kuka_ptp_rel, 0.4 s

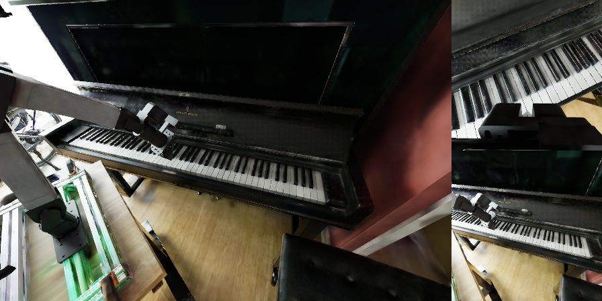R joints 5 102 58 -17 0 0, 373 29 40, 48 3 -87, 8 -100 1, 0. Camera 229 -495 537, 48 54 -69, 72 -69 -4

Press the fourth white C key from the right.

PTP_REL {A1 6.27, A2 4.75, A3 -0.09, A4 -0.05, A5 0.14, A6 0.04}
